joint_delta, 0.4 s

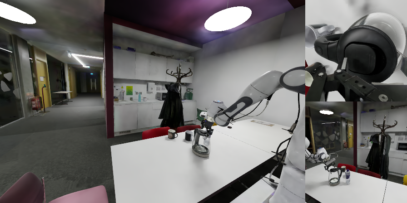R joints 8 -4 -10 -146 -21 161 -57, 532 -23 223, 34 -11 -93, -89 29 -36, 87. Camera -82 818 641, 89 -42 -15, -42 -91 4

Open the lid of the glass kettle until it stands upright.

R497527498521498505511500
